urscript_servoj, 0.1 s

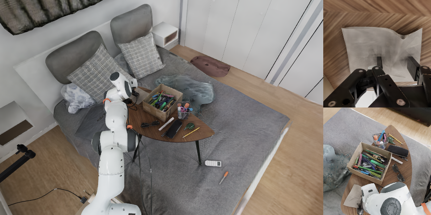R joints 32 57 5 -55 -26 129 52, 746 458 22, 45 -2 -89, 5 100 1, 45. Camera -7 -262 1094, 54 34 -77, 53 -85 0
servoj([0.5604, 0.9966, 0.0925, -0.9607, -0.4492, 2.2546, 0.9071])
rq_move(125)

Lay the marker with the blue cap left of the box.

servoj([0.5530, 0.8908, 0.1080, -1.0431, -0.4382, 2.2289, 0.9034])
